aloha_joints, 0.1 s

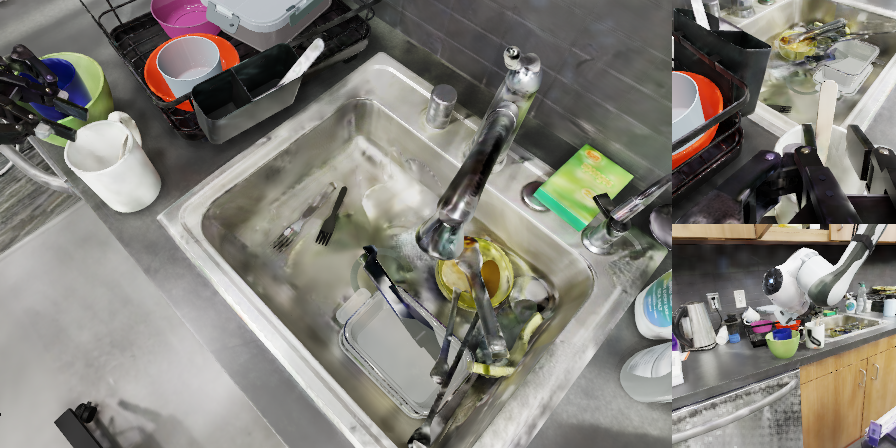R joints 9 2 31 -136 -65 104 -43, 469 115 151, 46 -77 -45, -86 -52 1, 29. Camera 417 -356 560, 34 30 -89, 65 -76 0
[0.163, 0.038, 0.538, -2.382, -1.143, 1.812, -0.755, 0.33]

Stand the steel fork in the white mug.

[0.140, -0.025, 0.519, -2.393, -1.124, 1.839, -0.823, 0.33]
